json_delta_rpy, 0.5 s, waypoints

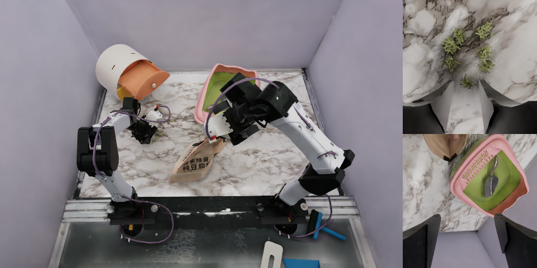R 225 -98 326, 29 31 -90, 77 49 41, 80. L 328 282 22, 24 -31 -92, -78 -62 1, 40. Camera -175 10 951, 49 1 -87, -1 -100 -2

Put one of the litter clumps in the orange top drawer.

{"right": {"position": {"x": 0.4, "y": -0.6, "z": 0.5}, "rotation": {"roll": -0.2, "pitch": -0.1, "yaw": -0.3}}, "left": {"position": {"x": 0.6, "y": 1.5, "z": 0.2}, "rotation": {"roll": 0.4, "pitch": 0.0, "yaw": -0.1}}}
